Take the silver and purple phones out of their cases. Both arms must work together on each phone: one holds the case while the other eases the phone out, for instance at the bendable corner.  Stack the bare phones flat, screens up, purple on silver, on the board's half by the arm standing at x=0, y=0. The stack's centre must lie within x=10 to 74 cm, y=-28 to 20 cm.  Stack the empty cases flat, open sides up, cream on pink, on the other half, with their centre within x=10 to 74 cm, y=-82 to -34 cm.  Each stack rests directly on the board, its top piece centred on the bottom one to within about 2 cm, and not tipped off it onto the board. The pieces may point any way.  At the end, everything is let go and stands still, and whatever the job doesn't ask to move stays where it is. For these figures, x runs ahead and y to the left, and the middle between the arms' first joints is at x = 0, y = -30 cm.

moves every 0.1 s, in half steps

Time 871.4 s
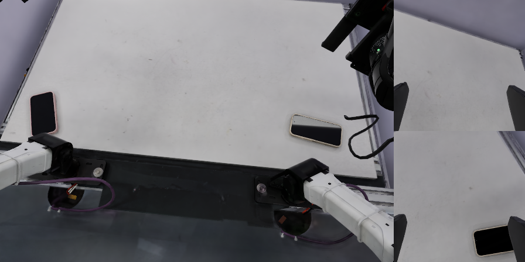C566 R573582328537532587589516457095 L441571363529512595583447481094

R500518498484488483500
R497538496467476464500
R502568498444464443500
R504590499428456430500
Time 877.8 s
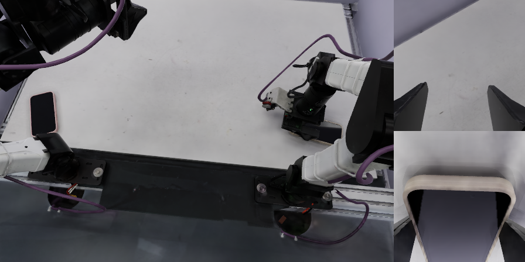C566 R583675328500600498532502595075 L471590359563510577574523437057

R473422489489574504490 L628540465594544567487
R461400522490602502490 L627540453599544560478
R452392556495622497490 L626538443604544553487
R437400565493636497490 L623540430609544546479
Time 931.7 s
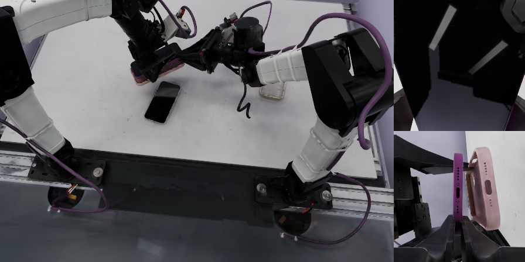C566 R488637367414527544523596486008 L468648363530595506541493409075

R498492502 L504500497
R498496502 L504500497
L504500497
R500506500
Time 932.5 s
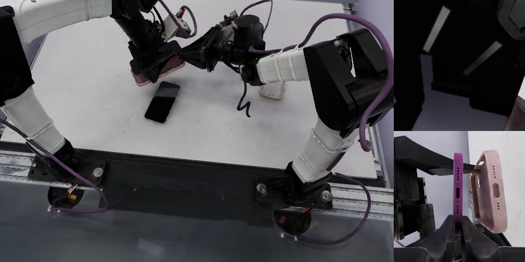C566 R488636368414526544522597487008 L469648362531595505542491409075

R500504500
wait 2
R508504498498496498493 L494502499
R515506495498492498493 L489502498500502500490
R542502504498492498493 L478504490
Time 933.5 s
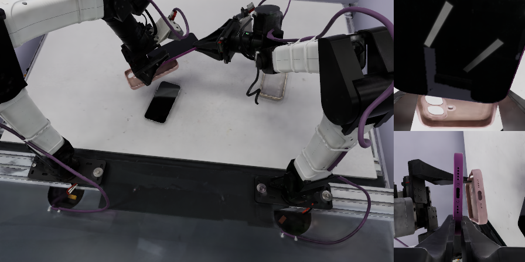C566 R501634376415527546523596486008 L464649360531595504544489411075

R575472541517498495493 L517512484508490498490
R553488531523496492493 L547528456505486503490
R537502525524494489493 L569540434502482508490
R531522525526494487493 L597548420499476515490
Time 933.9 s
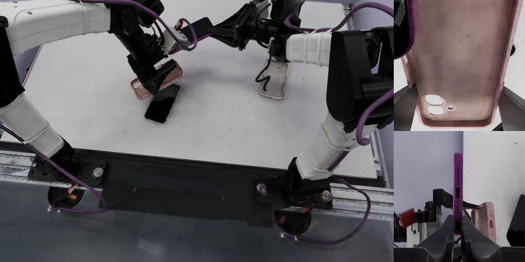C566 R510630382417524551527596497008 L470653352530595503548488413075

R528538527524496485493 L610550424497468519490
R528556531520498486493 L623558442500460522490
R528566531516500487493 L632562456503454526490
R523558526512500490493 L645556468510456520490
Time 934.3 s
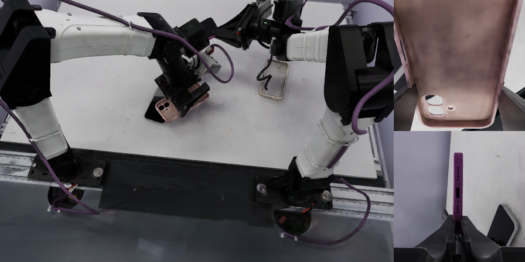C566 R513635386419526552533594505008 L490661339519598502558490419075

R520546521511500492493 L647548470516458517490
R515530515509500494493 L623546474514468511490
R510520512507500497493 L598550479514474510490
R510518510 L547552489512482512490
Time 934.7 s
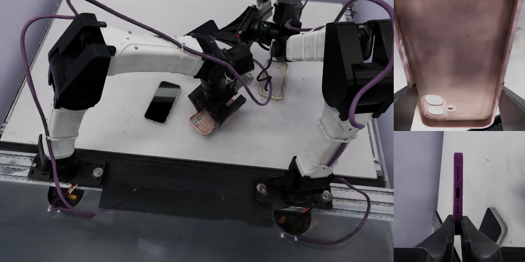C566 R514638387419526553535593508008 L511667333517598506567493426075

R510518508 L516550499510486512490
R510518508 L495542507510490510490
R510518508 L494532509510494508490
R507518507 L496526509509498506490
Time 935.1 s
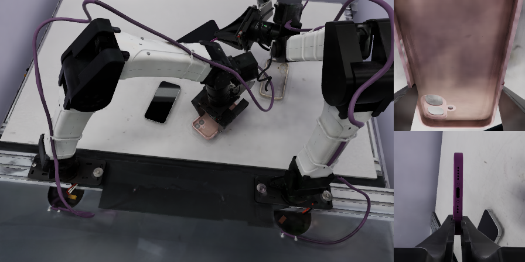C566 R515639388420526554536593509008 L512671332514599507571495430075

R505512503 L495524507509500506490
L493524507509500506490
L493524507509500506490
R497498496 L493524507509500506521
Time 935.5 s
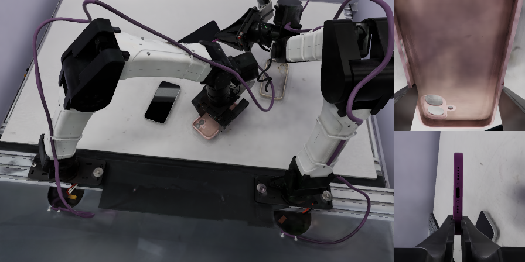C566 R516640388420526554536593509008 L512671332514599508571495430075

R499498496 L493524507510500508521
L491524504508500509520
R499500496 L490520500503500507500
L485504495500502508500
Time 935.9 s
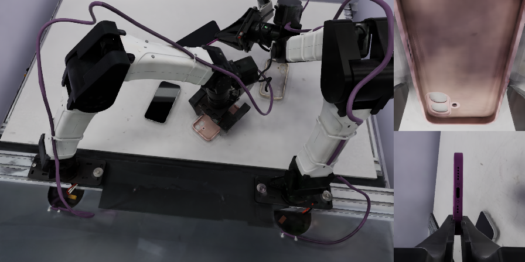C566 R516640389420526554536593509008 L512674333511599511571500430094

L480490494498500509500
L482460493498504509500
L480434494498506509500
L474396505499514504500
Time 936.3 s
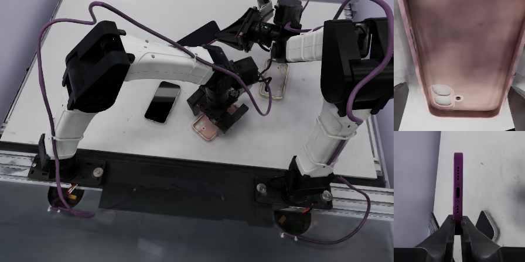C566 R515640388420526554536593509008 L510672333507599510571502430094

L475364519499520496500
L451344540500526490500
L431326556501530485500
L417324575503532481500
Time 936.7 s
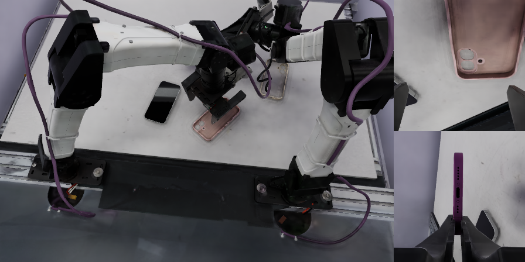C566 R515640388420526554536593509008 L504657339509599511565502424094

L413334580503536481500
L435366586503540481500
L453394593501546482500
L478430610499546482500
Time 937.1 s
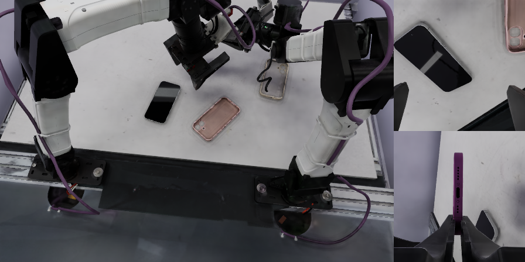C566 R515640388420526554536593509008 L495638356519597514555501416094

L493456623497546484500
L508486629497542486500
L511504624498538490500
L514498595500532488500
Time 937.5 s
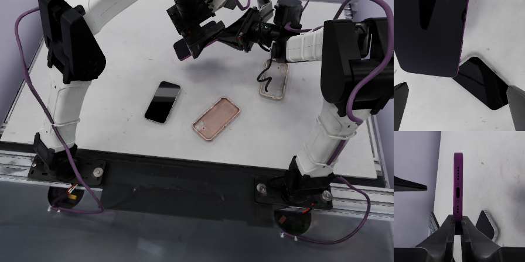C566 R515640388420526554536593509008 L496637380527595514544501410094

L520484574503526485500
L512476530500520488500
L504476501496516491500
L494484481491512496500
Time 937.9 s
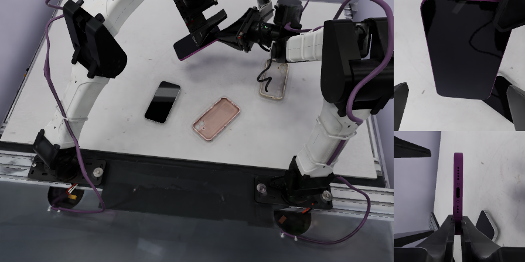C566 R515640388420526554536593509008 L499637388531594516538504407094

L494486479491510496500
L497484484493508493500
L497482486495508493500
L498484488495506493500
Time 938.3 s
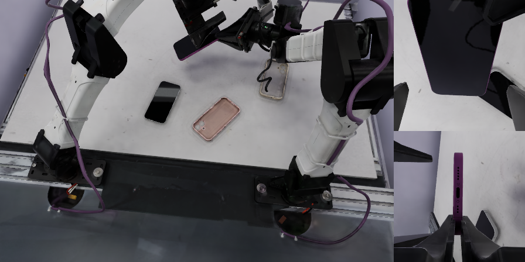C566 R515640388420526554536593509008 L499637387532594513535501406094

L497484494499504494500
L495482497
L498480498
L503474504507498495500
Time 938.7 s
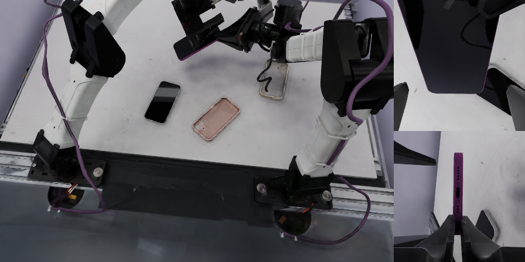C566 R515640388420526554536593509008 L498638385532594509534498406094

L505476503507498495500
L505486505506498497500
L505498505
L505508505
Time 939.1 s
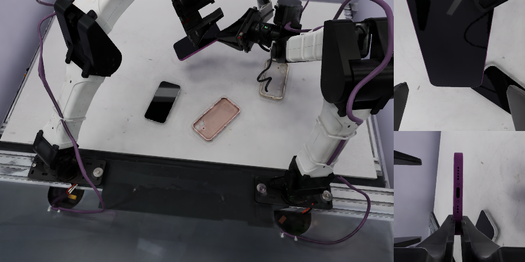C566 R515640388420526554536593509008 L498634385534593512534499406094

L505510505
L505510505
L503510504
L501510504
L501510504
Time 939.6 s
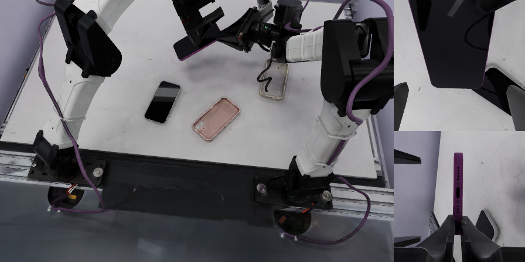C566 R515640388420526554536593509008 L498634386535593512534500406094

L501510504
L500512502
L496516501
L496514499
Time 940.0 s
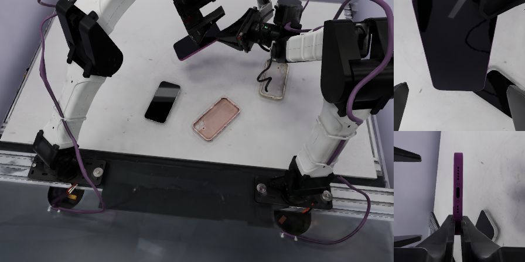C566 R515640388420526554536593509008 L499634387535593513534500406094

L496510499
L495506497
L495502497
L495500497
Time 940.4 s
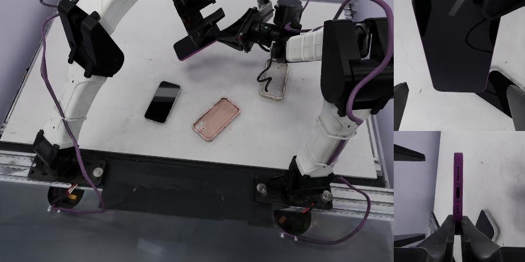C566 R515640388420526554536593509008 L499635387534593513535500406094

L497500496
L497498496
L500496498
L498494498
L500496498
L498496498
L500496498
L498496498
L500494498
L500494498
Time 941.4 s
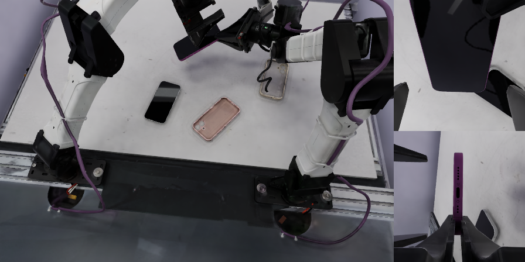C566 R515640388420526554536593509008 L498636386533594512535500406094

L512500508504502491500
L524506520509502484500
L519526517505502485500
L521526516507502482500
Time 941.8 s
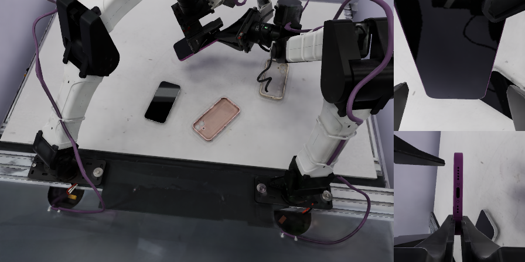C566 R515640388420526554536593509008 L497643385531595509535498406094

L525520514507502482500
L525518514507502482500
L530504517507502482500
L527496515507502484500
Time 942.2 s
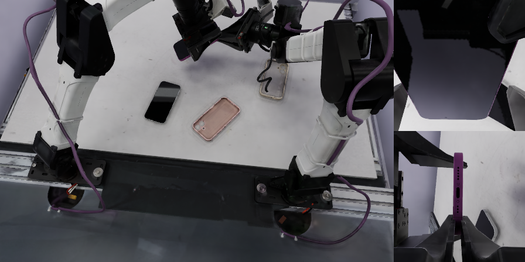C566 R515640388420526554536593509008 L498650385531595508534497406094

L527484513507502484500
L522488510506502487500
L520488506504502489500
L517488505502502489500
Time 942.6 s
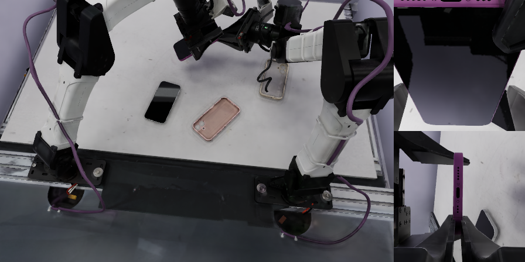C566 R515640388420526554536593509008 L499650386533594510534498406094

L517486505502502489500
L517486505502502489500
L517484505502502489500
L517486505502502489500
L515486505502502489500
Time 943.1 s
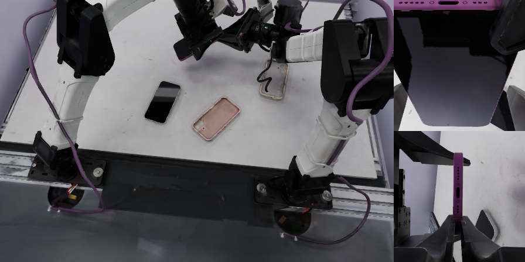C566 R515640388420526554536593509008 L500650386534593509534497406094

L513486506502500491500
L509488504503500493500
L505488503
L500490502
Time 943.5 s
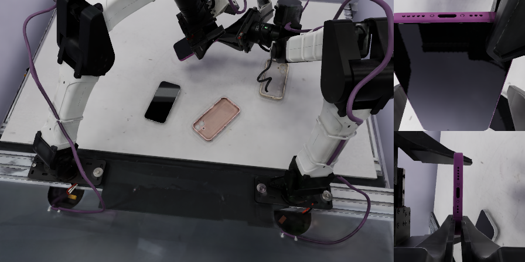C566 R515640388420526554536593509008 L501649387537592509533496406094

L498490502
L498492500
L498494500
L496498501
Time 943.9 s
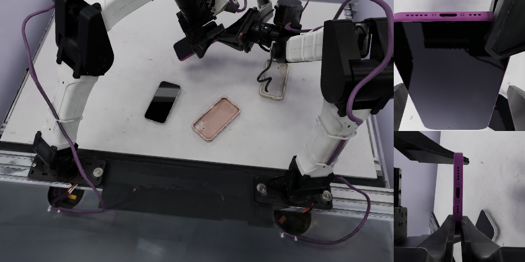C566 R515640388420526554536593509008 L501648387538592510533497406094

hold
hold
hold
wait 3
L498502498500500502460
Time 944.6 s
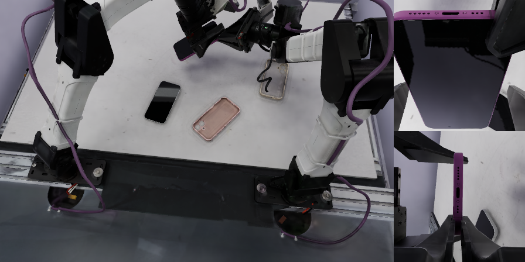C566 R515640388420526554536593509008 L501648387538592510534497406090

L498502498500500502460
L500502498500500502460
L500502498500500502460
L500502498500500502460
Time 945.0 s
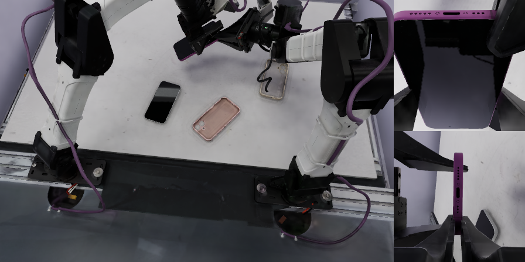C566 R515640388420526553536593509008 L501648387538592511534497406071

L500502498500500502460
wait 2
R500500500500500500519
R500500500500500500519
R498500498500498500517
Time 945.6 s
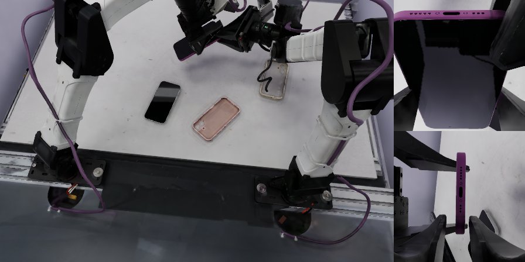C566 R515640388420525554536593510025 L501648387538592511534497406071

R497506494
R511516484491498498500 L498502500498496500490
R523524471487498494500 L498502500498492500490
R560538450473506485500 L487506486491476504490
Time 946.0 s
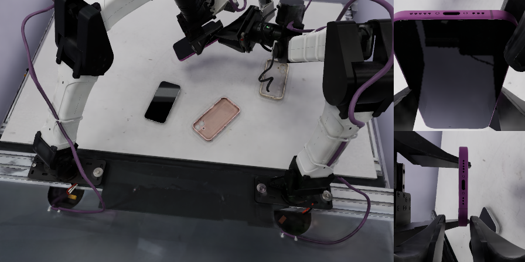C566 R517639386420526553536593508025 L501648387537592511536497407071

R589552434461516475500 L478510472485460507490
R614548425449524455516 L454520440476440513490
R628544423439530436516 L438520418473422517490
R631542430431524417527 L428526398474412523490
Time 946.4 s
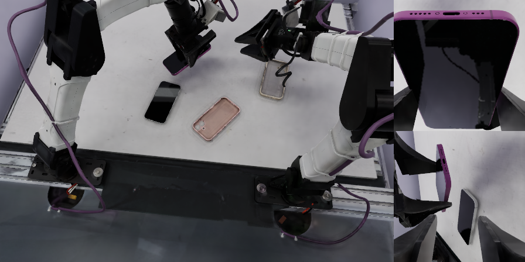C566 R531640379430544557547588491040 L493654379526596506556490418071

R637534437426516402517 L428532392478406525490
R641548440419502393528 L430550389483412528490
R648570431408492389517 L427564386484420532490
R642608444401482397527 L443558413489440527490
